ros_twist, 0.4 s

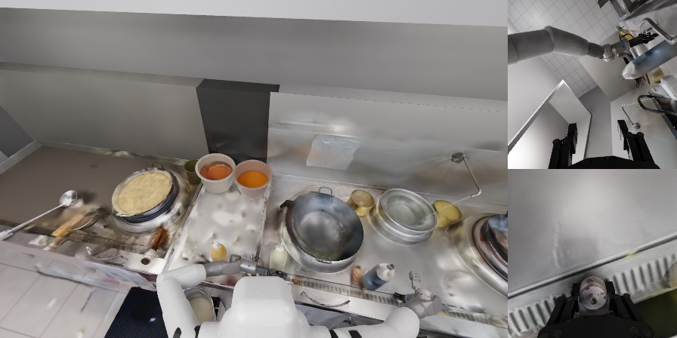R 249 -767 15, 22 -17 -96, -44 -90 5, 32. L 272 -105 264, -25 -96 9, 51 -21 -83, 51. Camera -52 33 1324, 70 2 -71, 3 -100 0

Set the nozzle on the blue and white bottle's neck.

right_twist: {linear: {x: 0.009, y: -0.040, z: 0.161}, angular: {x: -0.31, y: 0.22, z: 0.13}}
right_gripper: {position: 0.000}
left_twist: {linear: {x: 0.000, y: 0.000, z: 0.000}, angular: {x: 0.00, y: 0.00, z: 0.00}}
left_gripper: {position: 0.052}
